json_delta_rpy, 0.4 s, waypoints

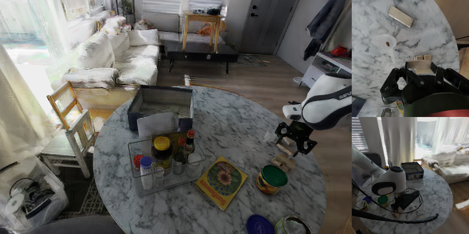R 434 -286 65, -1 0 -100, -99 11 1, 75. Camera 361 420 600, 59 -51 -63, -61 -79 7

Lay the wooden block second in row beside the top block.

{"arm": {"position": {"x": -25.1, "y": 5.2, "z": -6.1}, "rotation": {"roll": 0.1, "pitch": -0.4, "yaw": 5.0}, "grip": 0.39}}
